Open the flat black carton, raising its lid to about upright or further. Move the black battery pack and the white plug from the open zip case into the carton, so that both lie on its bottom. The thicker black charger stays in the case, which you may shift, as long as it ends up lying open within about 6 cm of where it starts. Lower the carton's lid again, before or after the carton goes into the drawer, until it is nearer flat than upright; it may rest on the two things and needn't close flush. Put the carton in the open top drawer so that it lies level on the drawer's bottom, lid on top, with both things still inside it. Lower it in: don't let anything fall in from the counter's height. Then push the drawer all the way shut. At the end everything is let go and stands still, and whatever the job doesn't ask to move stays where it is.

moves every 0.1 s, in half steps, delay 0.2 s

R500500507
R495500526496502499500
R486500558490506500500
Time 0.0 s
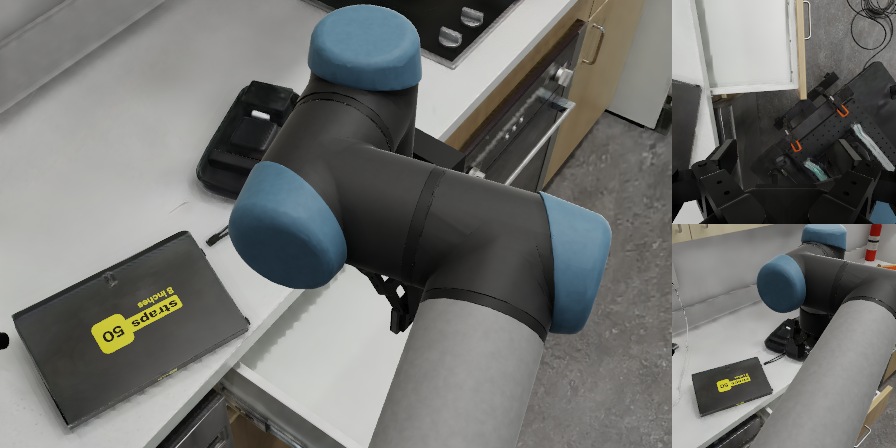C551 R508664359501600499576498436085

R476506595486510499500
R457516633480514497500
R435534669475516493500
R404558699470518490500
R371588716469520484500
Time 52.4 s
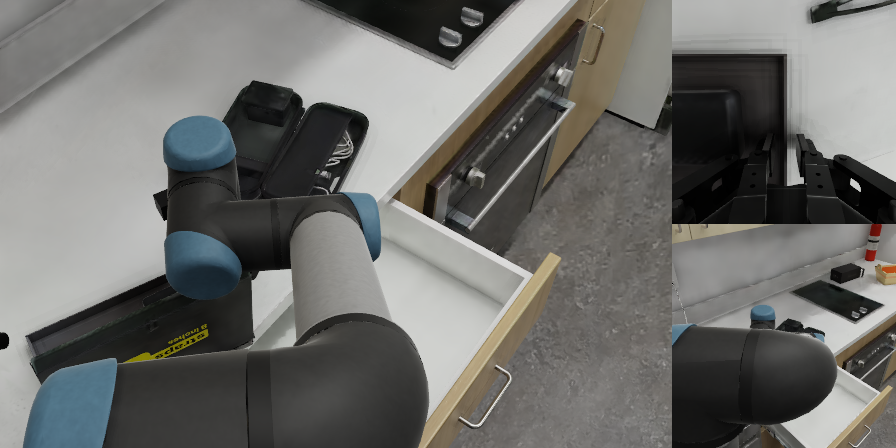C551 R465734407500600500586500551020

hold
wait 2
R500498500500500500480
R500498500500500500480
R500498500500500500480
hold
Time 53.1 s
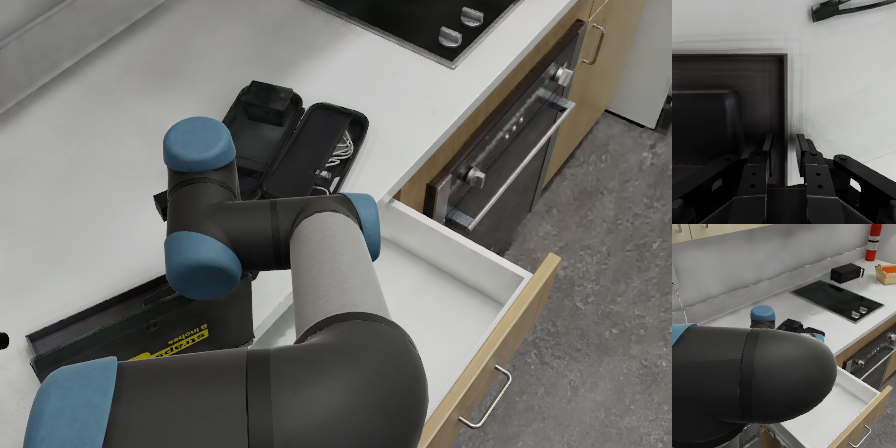C551 R465735407500600500586500551020

R499498502500500500494
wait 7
R501492498
R501482498
R501456498
R500432500
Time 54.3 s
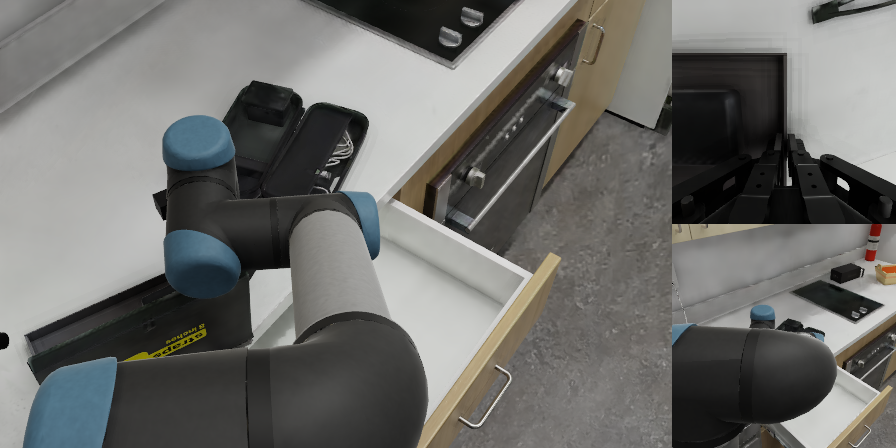C551 R465734407500600500586500551004

R502406501
R502388501
R502376501
R500368500
R501396498
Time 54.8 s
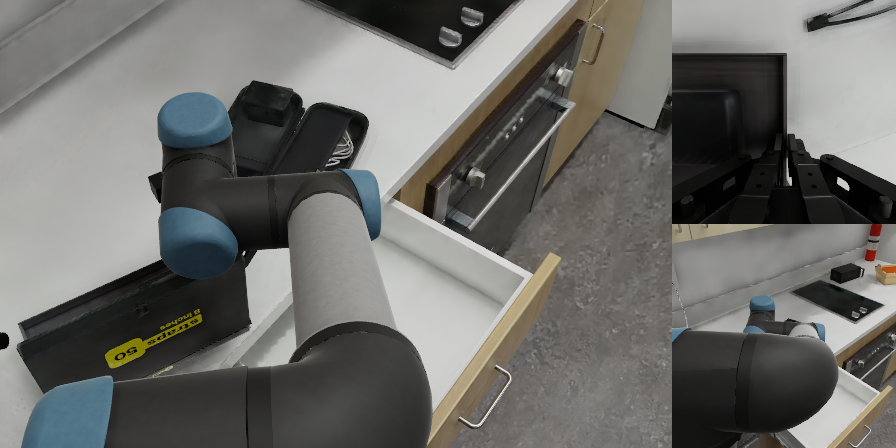C551 R465725407500600499586500551004

R501426498
R501456498
R501474498
R501486498
R501492498
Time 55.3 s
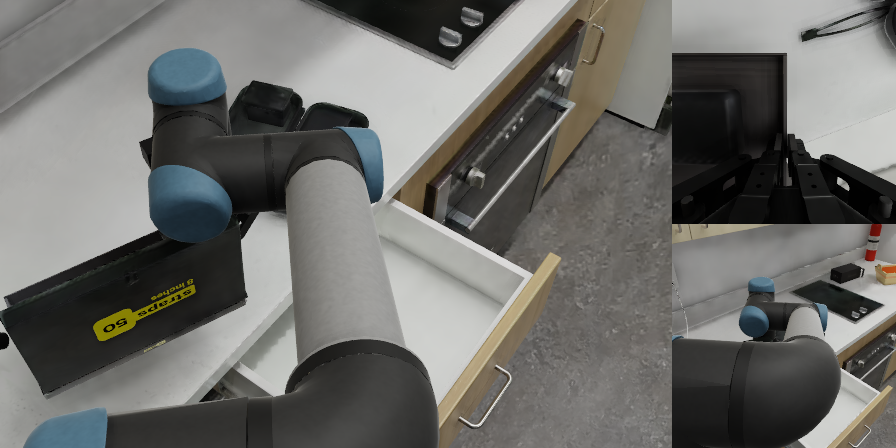C551 R465711408500600499586500551004

R500496500
hold
hold
hold
hold
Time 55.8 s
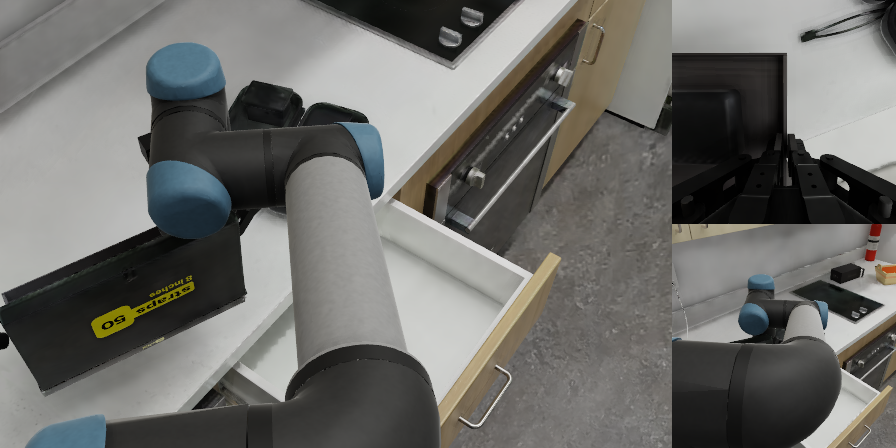C551 R465710407500600500586500551004

hold
hold
hold
hold
hold
R501504498
R501504498
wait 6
R508500506
R531504521502494501496
R566510542502488501496
R610518566502480501496
R655524587500474500496
R695530600500468500496
R728534603500464500496
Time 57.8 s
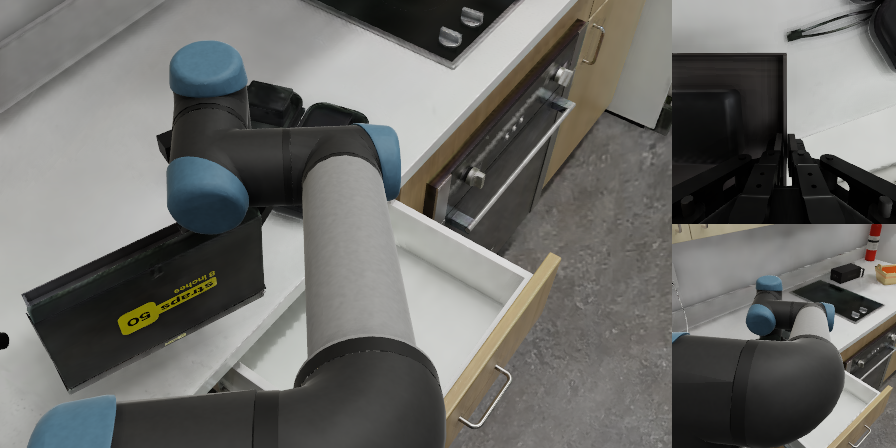C551 R472711411500600500584500555004

R685528580500470500496
R701530572502468501496
R711532562502468501496
R724534555503468500496
R722534545503468500496
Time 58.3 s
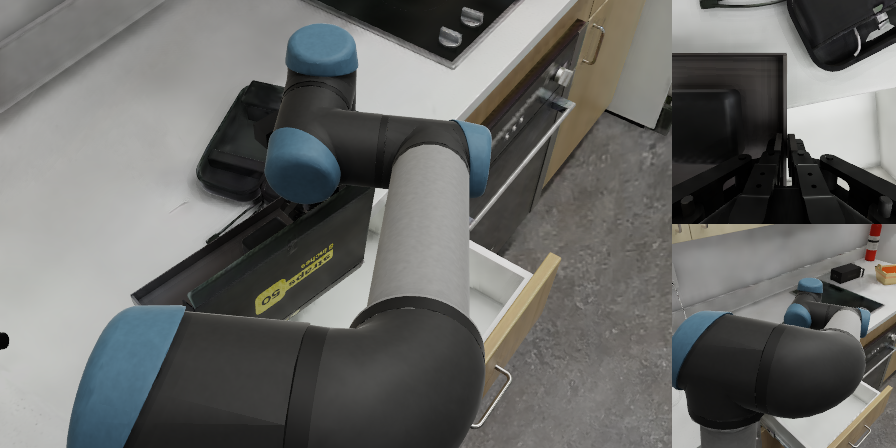C551 R501717424500600499574501568004

R699530533501472498496
R654522522501478498496
R605514514500486500496
R561506509500492500496
R532500507
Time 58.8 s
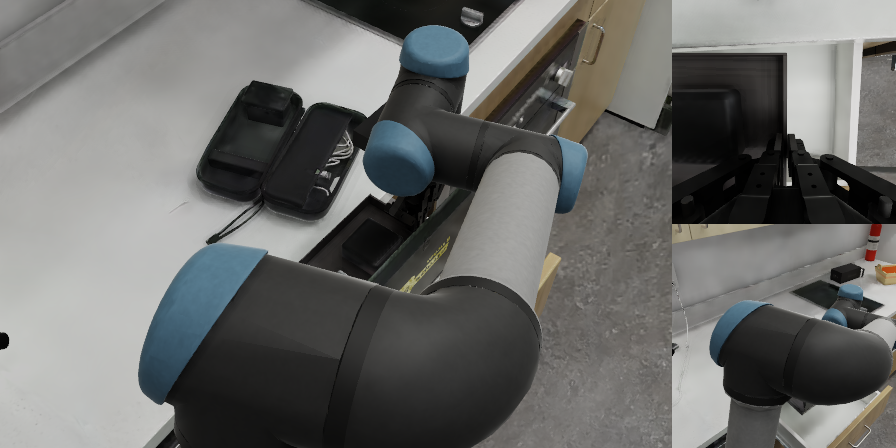C551 R531722430500600500563500578004

R516498505
R506496505
R503496502
R500496503
hold
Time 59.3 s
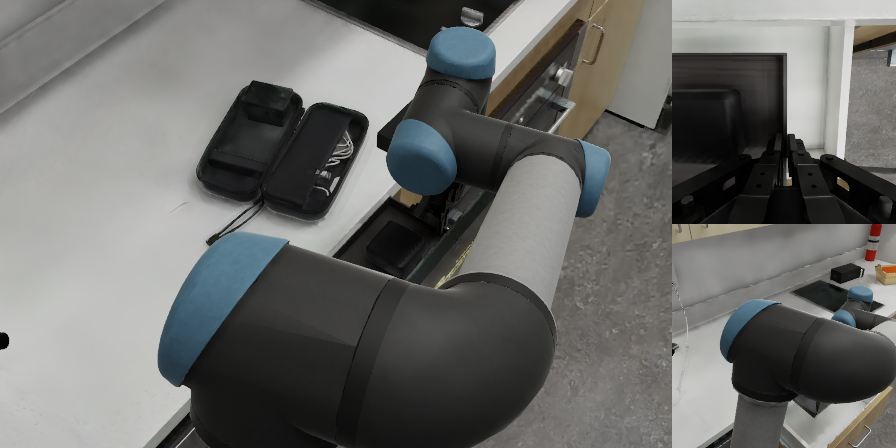C551 R536723431500600499560501580004

hold
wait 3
R500514500
R500526500
R500536500
R498546499
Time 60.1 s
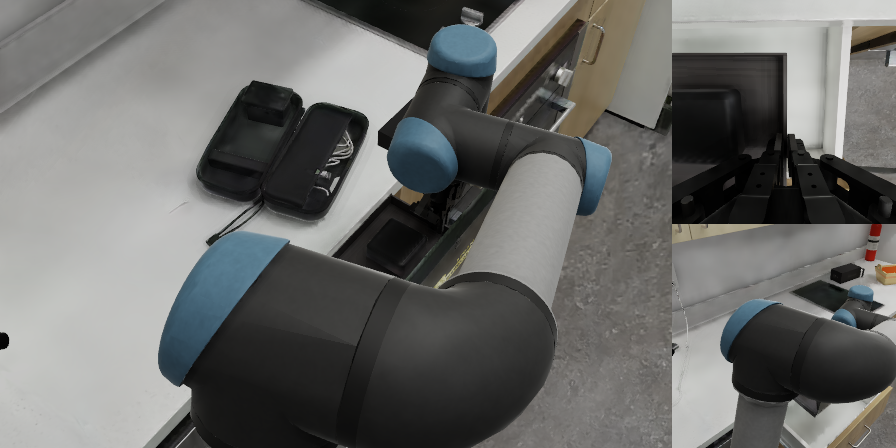C551 R537722432500600500560500580004

R498550499
R498552499
R500554497
R498544496
R498544496
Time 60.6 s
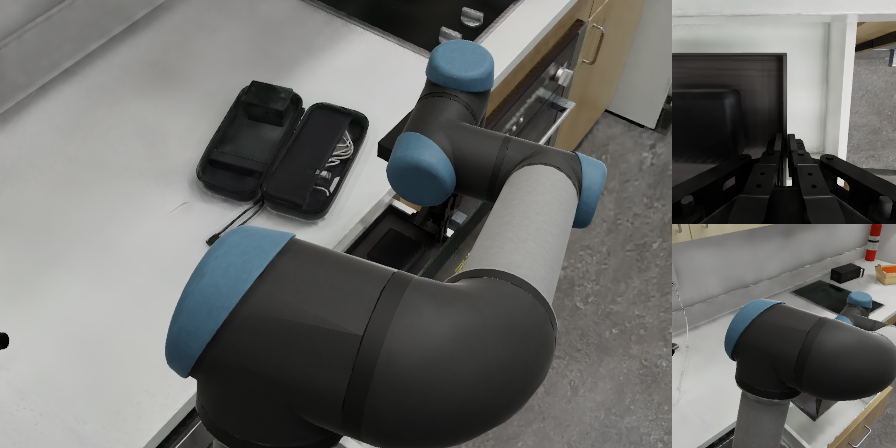C551 R537728432500600500561500580004

R498544496
R500548497
R498552499
R498552499
R500554497
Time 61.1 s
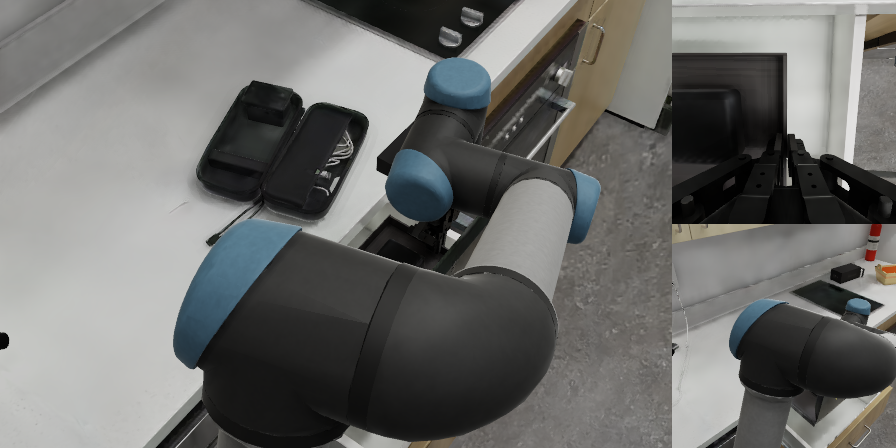C551 R537735432500600500561500580004

R498554496
R498544496
R498544496
R498546496
R498548496
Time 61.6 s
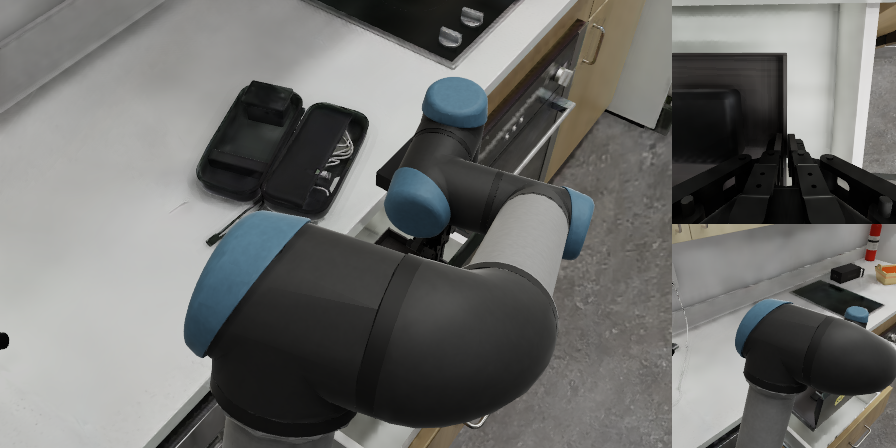C551 R537742432500600500561500580004

R500552497
R500552497
R498554499
R498554496
R498544496
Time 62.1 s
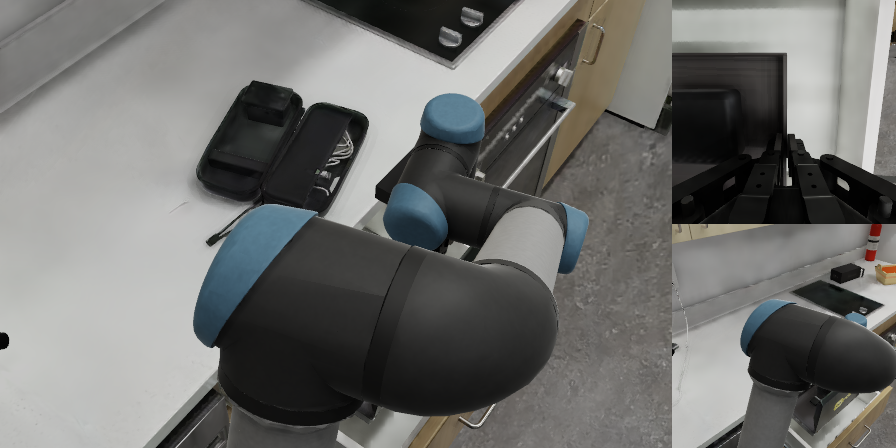C551 R537748432500600500561500580004

R498544496
R498544496
R498548496
R498550496
R498552496
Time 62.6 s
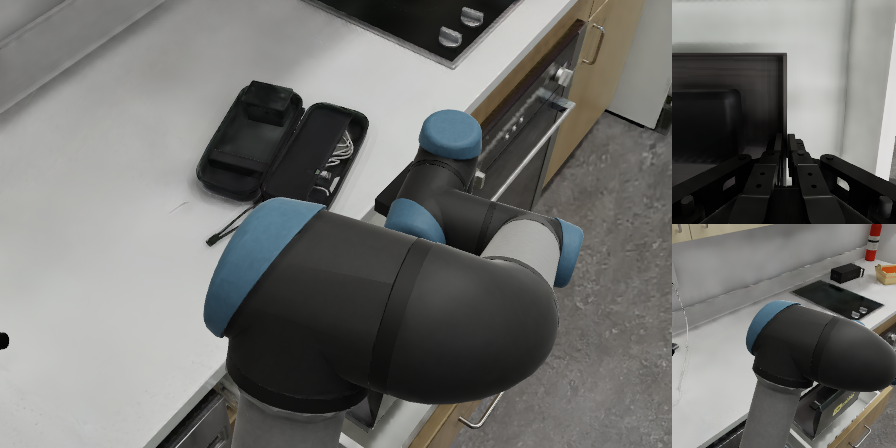C551 R537755432500600500561500580004

R498554496
R500554497
R500544497
R500544497
R498544496
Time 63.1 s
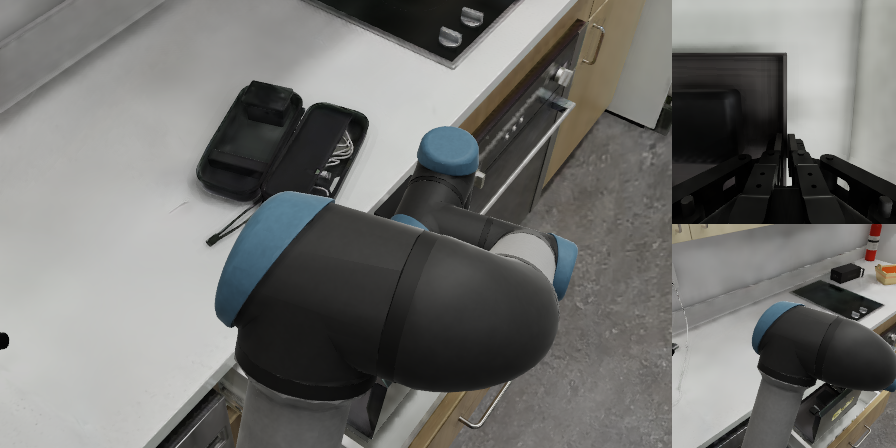C551 R537762432500600500561500580004

R498548496
R498542496
R498542496
R498540496
R498536496
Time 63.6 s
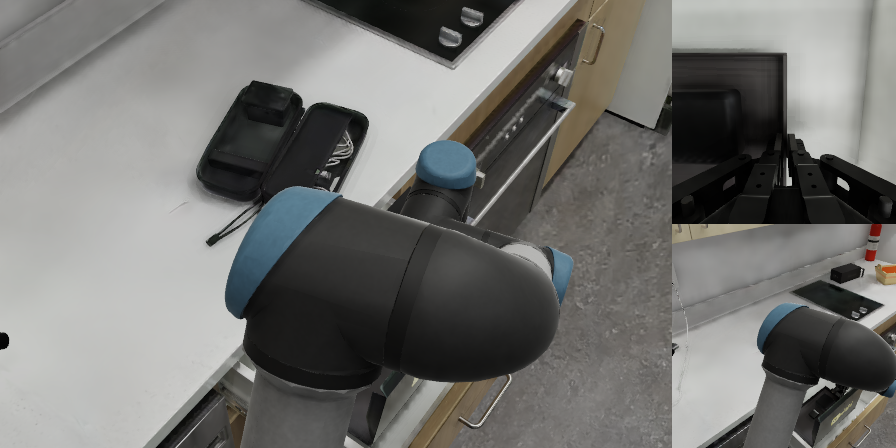C551 R537768432500600500561500580004

R498530496
R498524496
R498518496
R498512496500500500516
R498508496500500500516
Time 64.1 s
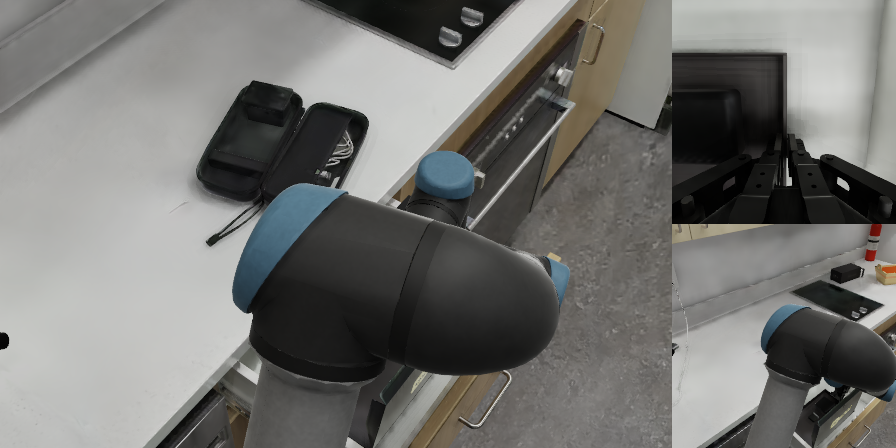C551 R537773432500600500561500580004

R498506496500500500516
R498504496500500500516
R500504497500500500506
R498502499
hold
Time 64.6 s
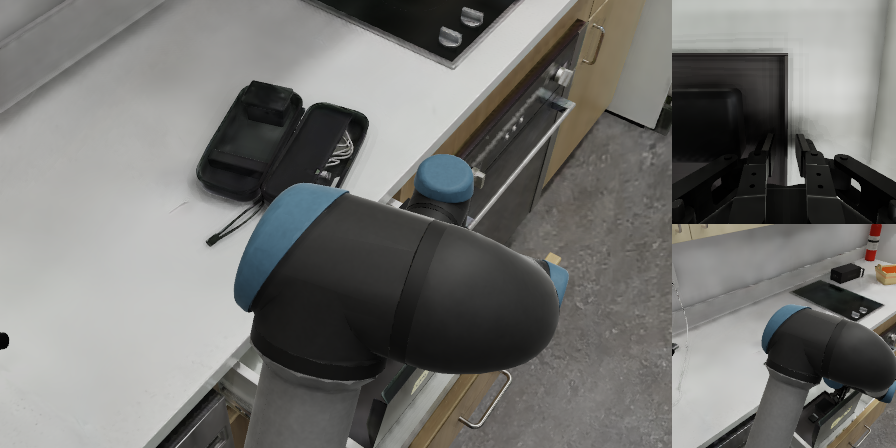C551 R537774432500600500561500580020

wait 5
R502454501
R502410501
R502368501
R500336503
R503320502
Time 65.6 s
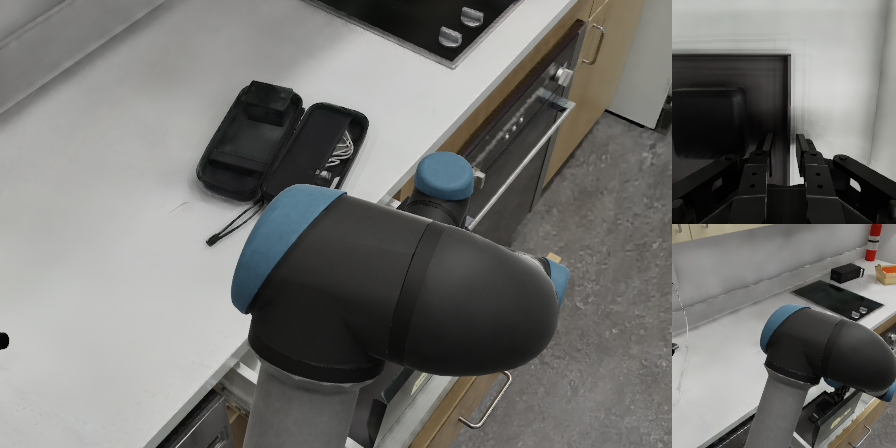C551 R536771431500600499561501580020

R503356502
R502352501
R515354486505500504500
R528344473508498509500
R549344452514498515500
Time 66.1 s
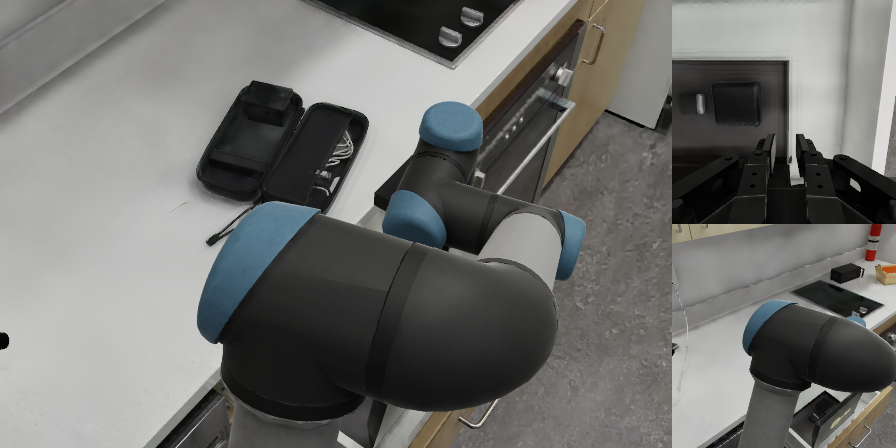C551 R536749431500600499561501580020

R564346436519498522500
R556382447517498518500
R560386438517500521500
R565388431519500522500
R552410444515500516500
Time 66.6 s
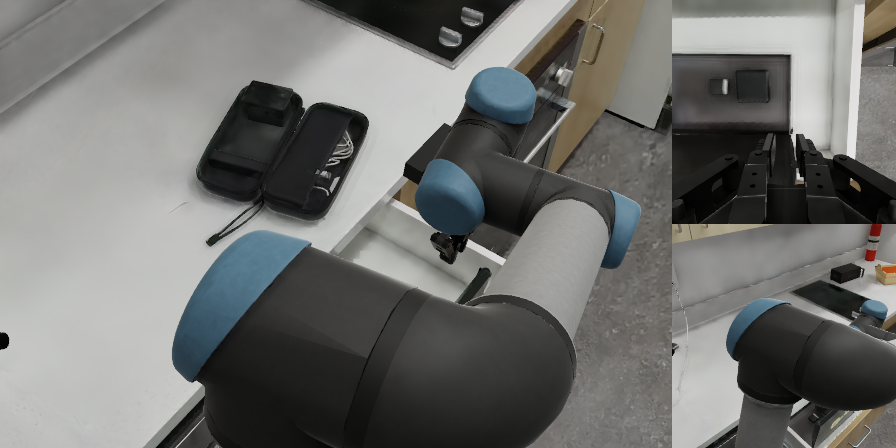C551 R543728425492600505560501580020

R537434458512500511500
R522458474508500506500
R511476486
R506486492
R504492495
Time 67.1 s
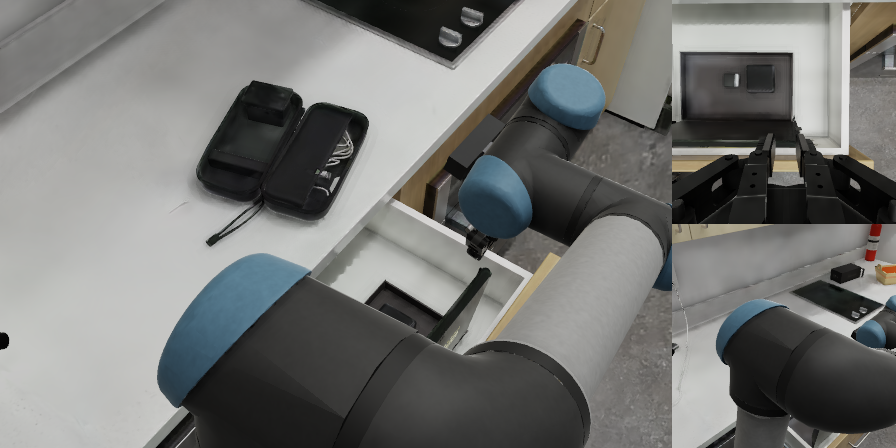C551 R549717418484598512560501580020

R502494497
R501496498
hold
hold
hold
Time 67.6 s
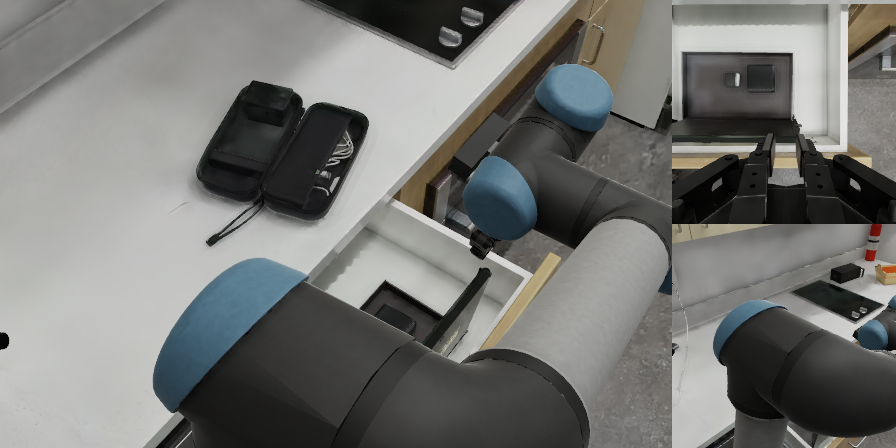C551 R550715417483598513560500580020

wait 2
R503508490
R507512480
R510516470500500503500
R515518464
R516518459
R516520459
R516520459503500502500
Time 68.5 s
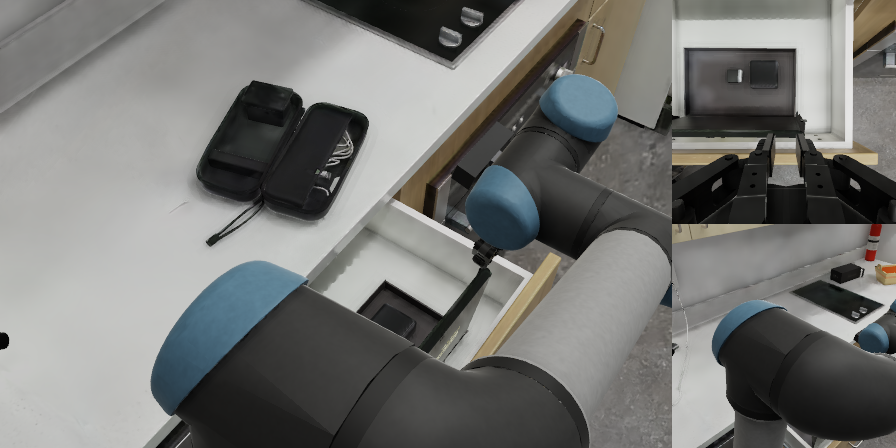C551 R551717414483598512560500580020

R515516464
R515516464
R515516464
R516518462503500502500
R516520459
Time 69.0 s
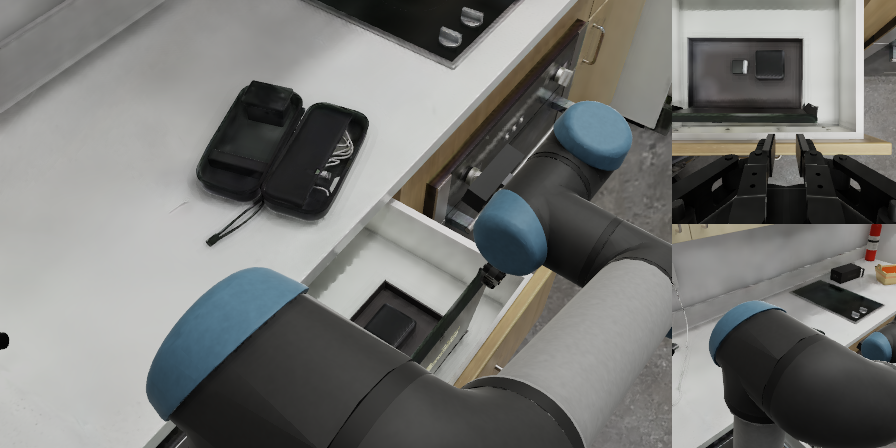C551 R553720408482597513560500580020

R516520459
R516520459503500502500
R516520459
R515518464
R511524473
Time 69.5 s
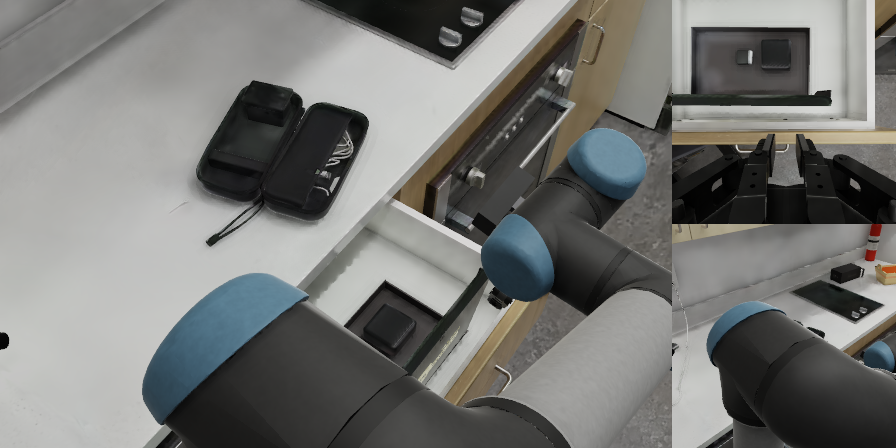C551 R555723402481597514560500580020

R505530481
R501538488502500501500
R498544493
R496548495
R495550496
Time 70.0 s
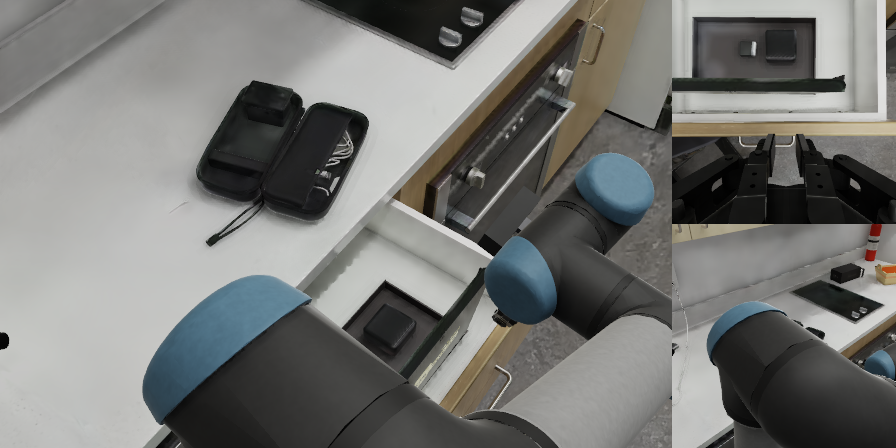C551 R557727398480597515560500580020

R495552496
R497542498
R488532506
R479524514
R471518521
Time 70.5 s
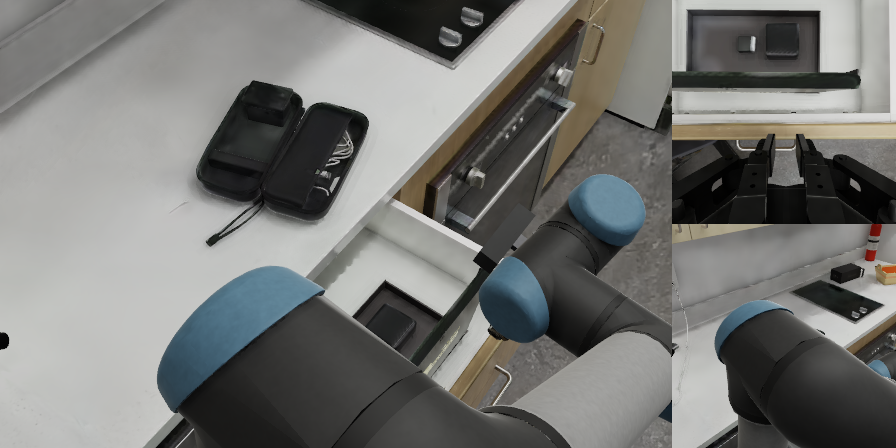C551 R556733397480597515560500580020

R465516526
R461516528
R460514530
R461514531
R461512531
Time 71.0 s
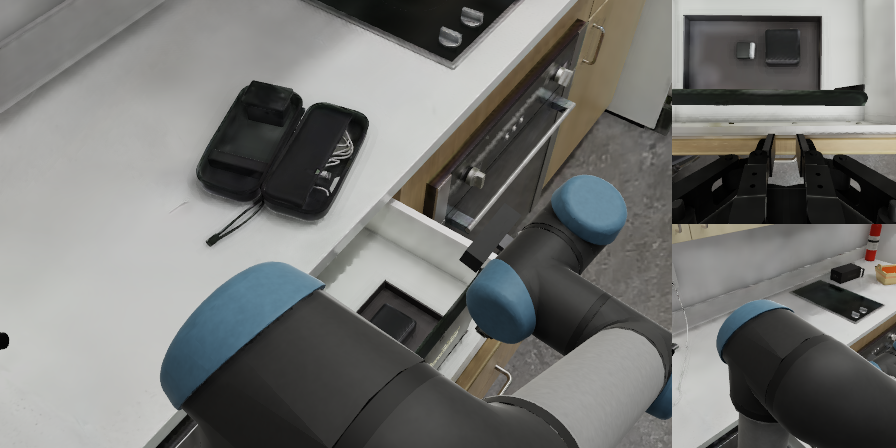C551 R552736400480597515560500580020

R461512531
R461512531
R463512532
R462512534
R462510534
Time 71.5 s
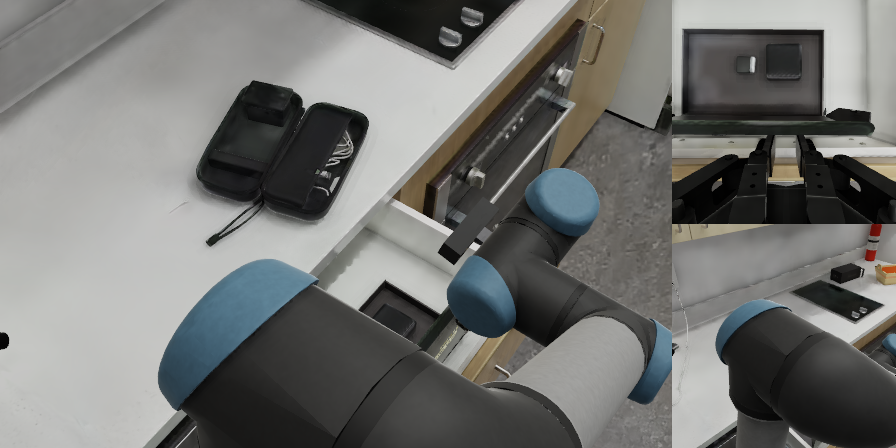C551 R546737404480597515560500580020

R462510534
R467510530
R468514529
R468518529
R468522529
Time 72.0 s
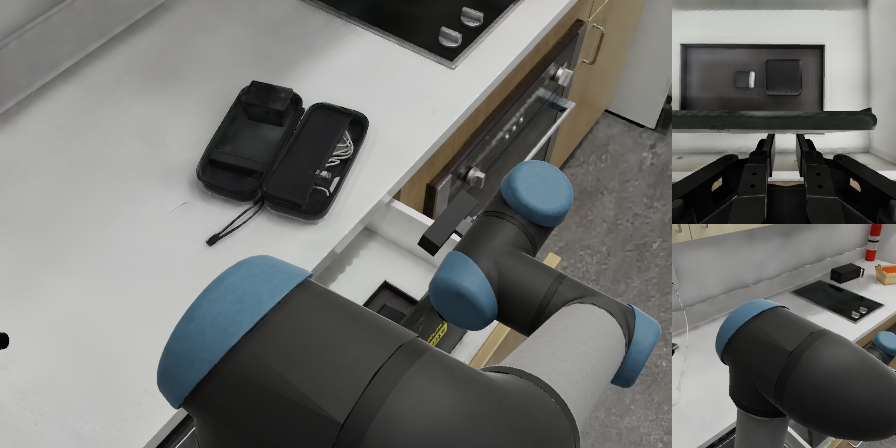C551 R540739408480597515560500580020

R467524530
R465524529
R465526529
R465526529
R471524525
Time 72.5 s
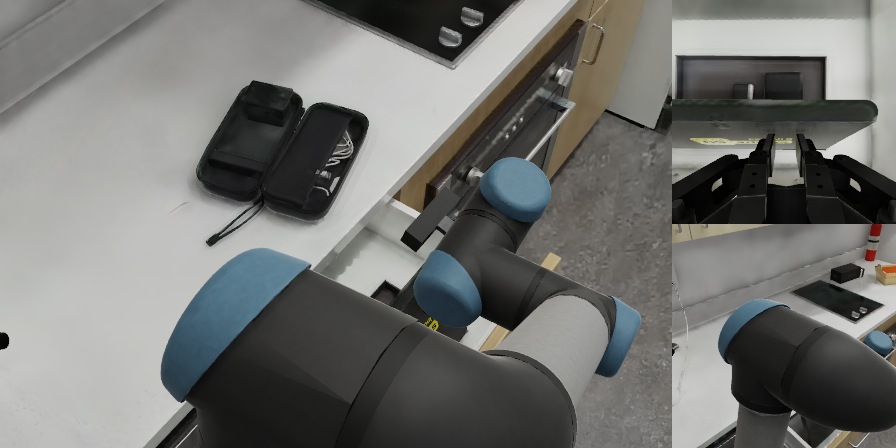C551 R535742412480597515560500580020

R473526525
R475530523
R475534523
R475536523
R475538523
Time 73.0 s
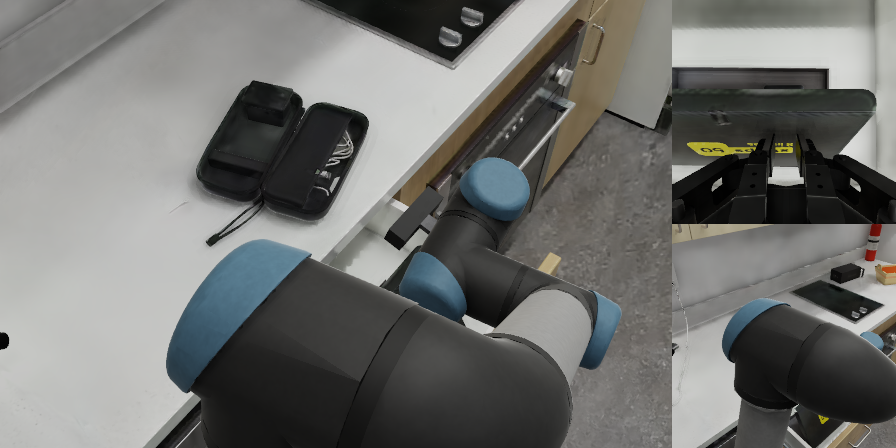C551 R531745415480597515560500580020

R475538523
R475538523
R479534521
R481536518
R482540517
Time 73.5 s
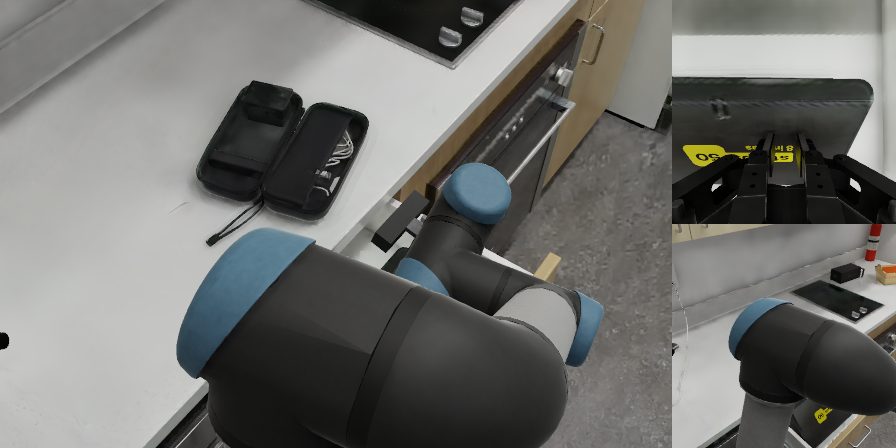C551 R527751418480597515560500580020

R484542515
R484546515
R484548515
R484550515
R485550514
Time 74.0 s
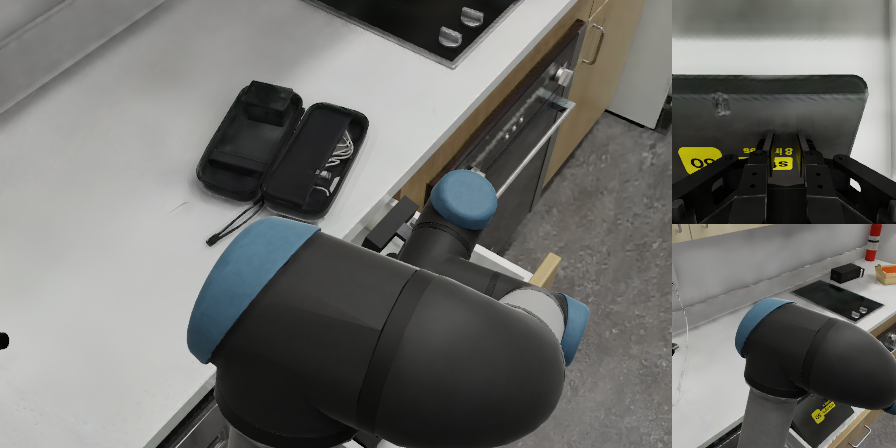C551 R524756421480597515560500580020

R486544512
R494516505
R500486500
R531452489500500503500
R560422480504500505500
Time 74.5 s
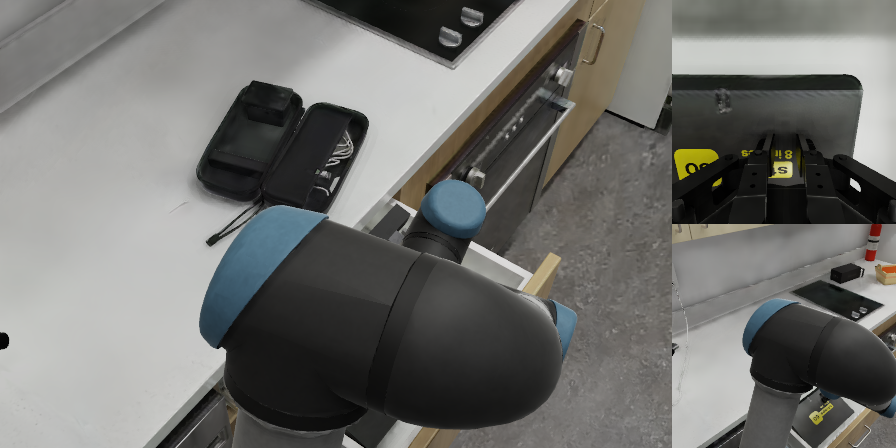C551 R522762422480597515560500580020

R588400474505500506500
R607386468507500508500
R619378465507500508500
R626374463507500508500
R597402471505500506500
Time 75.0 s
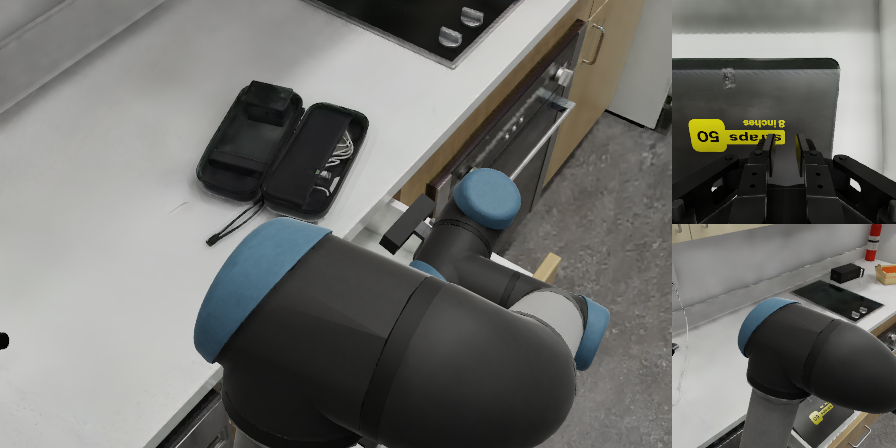C551 R531751419477596516560501580020

R599402472505500506500
R600400471508500506500
R580420478506500505500
R559440485505500504500
R536462492
